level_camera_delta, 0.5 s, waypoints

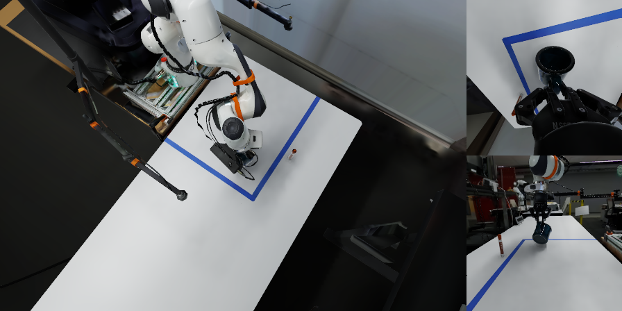R 44 1165 379, 12 99 12, -68 0 73, 26. Camera 1310, 0 96 29, 100 0 0

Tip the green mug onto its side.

R551480567514507485474
